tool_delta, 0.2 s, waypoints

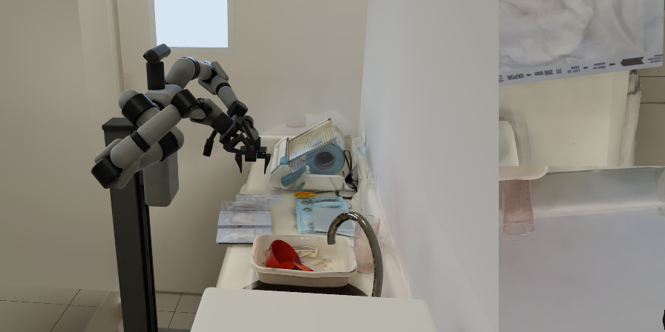R 2 486 1503, 75 66 5, 3 -11 99, 89. L 15 728 1941, -1 100 0, -99 -1 10, 89. Camera 829, 0 34 94, 100 0 0

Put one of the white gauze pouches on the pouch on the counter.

R482504516495501498499 L500500500
